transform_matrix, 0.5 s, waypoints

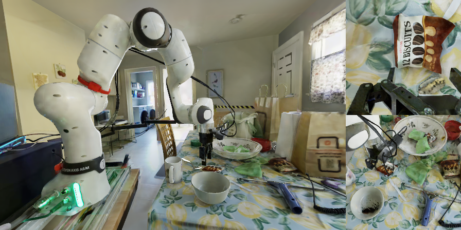R 496 228 42, 1 -1 -100, -56 -83 1, 88. Camera 292 -484 377, 5 99 -9, 100 -5 -5
matrix: 0.829 -0.559 0.006 0.496 -0.559 -0.829 -0.011 0.228 0.012 0.006 -1.000 0.042; gripper: 0.088

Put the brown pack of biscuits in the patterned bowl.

matrix: 0.824 -0.567 0.003 0.498 -0.567 -0.824 0.000 0.233 0.002 -0.001 -1.000 0.011
